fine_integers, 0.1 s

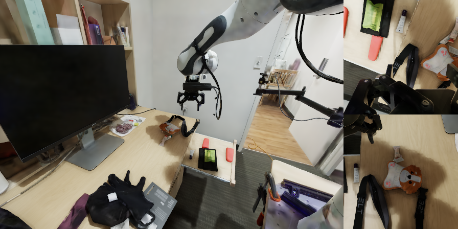R 582 -281 196, -4 2 -100, 79 61 -2, 87. Camera 250 384 551, 50 -73 -47, -81 -59 5
58197,-28075,19586,-13684,-27834,16,8727

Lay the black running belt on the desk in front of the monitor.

60840,-30954,17495,-14813,-27478,9,8728
